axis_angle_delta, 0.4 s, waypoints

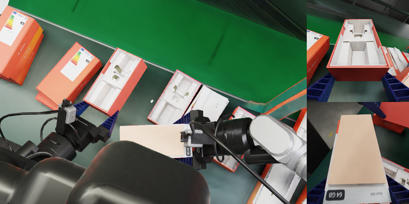R 233 -44 121, -32 73 -61, 91 41 1, 91. L 249 174 136, 90 -26 -35, -14 -93 33, 85. Camera 123 -25 1175, 18 7 -98, 38 -92 0

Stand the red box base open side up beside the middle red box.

right position: 0.0 0.0 0.0; gripper: 8.0
left position: 0.8 1.1 -7.5; rotation: 0.91 -0.12 0.40 18.6; gripper: 7.4
